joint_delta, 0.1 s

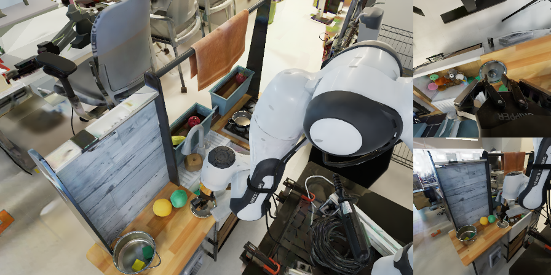R joints 9 50 -6 -119 -29 180 47, 569 61 48, 19 -5 -98, 23 97 0, 42. Camera 272 441 933, 41 -53 -74, -79 -61 0

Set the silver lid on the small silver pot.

R524543478537508520520500
